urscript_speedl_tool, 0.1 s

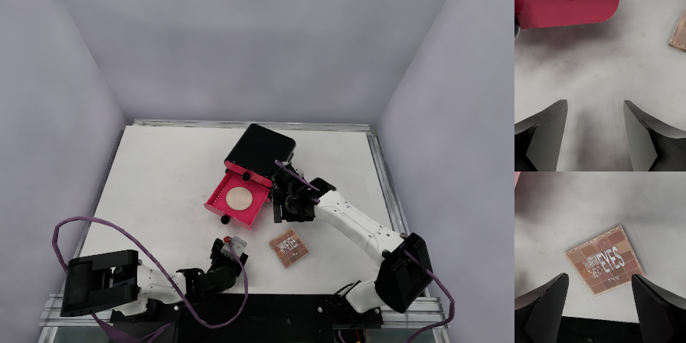R 125 807 353, -6 94 35, 100 3 9, 60. L -50 890 275, 39 37 84, 88 10 -46, 57. Camera 938, 2 84 55, 100 -3 0

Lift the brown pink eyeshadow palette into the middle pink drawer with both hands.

speedl(in_tool([-0.093, 0.101, 0.034, 0.36, -0.46, -0.36]), a=5) # right
rq_move(98) # right
speedl(in_tool([-0.013, 0.138, -0.012, 0.42, 0.16, -0.14]), a=5) # left
rq_move(86) # left
